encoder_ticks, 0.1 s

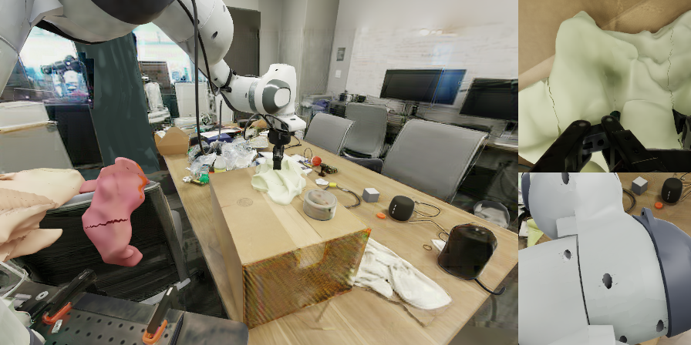R joints -12 37 -12 -90 8 127 62, 651 -261 293, 0 0 -100, 100 5 0, 47. Camera -33 -338 643, 87 19 -45, 21 -98 1
1912,2469,1916,1024,2136,3490,2749,47

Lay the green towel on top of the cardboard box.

1917,2469,1913,1023,2130,3488,2755,7
